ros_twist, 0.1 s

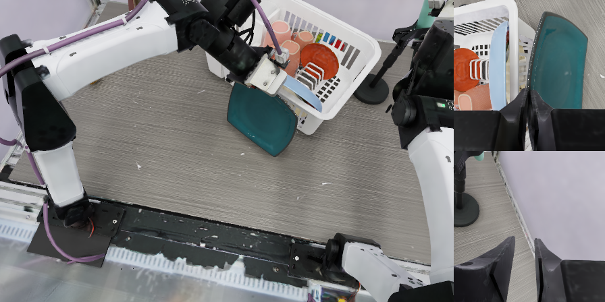R 347 -403 290, 80 -55 -26, -41 -80 43, 24. L 303 -82 220, -4 -76 -65, -79 42 -45, 5. Camera -98 -68 715, 43 8 -90, 19 -98 1

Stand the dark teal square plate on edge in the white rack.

right_twist: {linear: {x: 0.000, y: 0.000, z: 0.000}, angular: {x: 0.00, y: 0.00, z: 0.00}}
right_gripper: {position: 0.023}
left_twist: {linear: {x: 0.000, y: 0.003, z: -0.003}, angular: {x: 0.04, y: 0.00, z: 0.02}}
left_gripper: {position: 0.000}
